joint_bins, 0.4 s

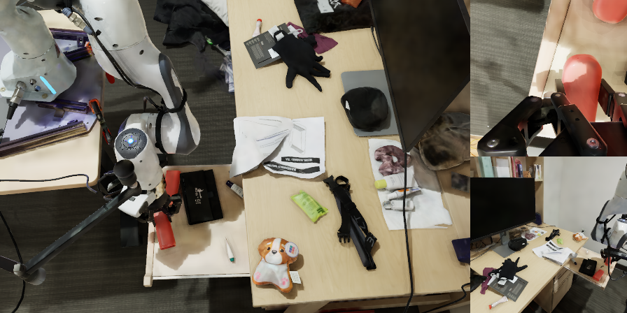R joints -30 46 -16 -124 58 174 -17, 293 -453 -13, 2 -17 -99, 98 18 -1, 38. Camera 460 -835 1071, 5 46 -89, 99 -11 -1

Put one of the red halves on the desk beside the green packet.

152 130 109 131 121 116 171 0
